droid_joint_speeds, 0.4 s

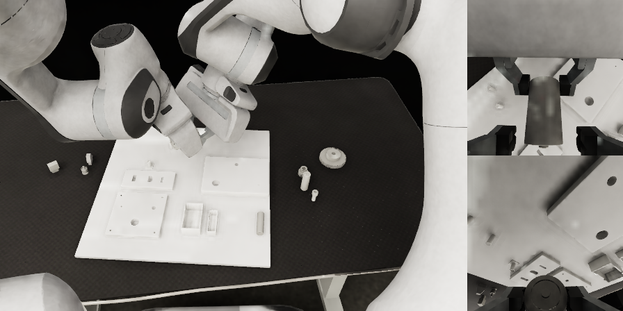R joints 9 37 12 -105 36 124 94, 536 38 107, -35 51 -79, -82 -57 0, 32. L joints 19 21 -34 -139 1 170 87, 506 77 128, 18 -24 -95, -82 -57 -1, 49. Camera -122 3 726, 69 -5 -73, -7 -100 0

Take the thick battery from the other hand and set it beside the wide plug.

[0.00, 0.00, 0.00, 0.00, 0.00, 0.00, 0.00, 1.00, -0.08, 0.06, 0.08, 0.02, 0.04, 0.05, -0.03, 0.35]
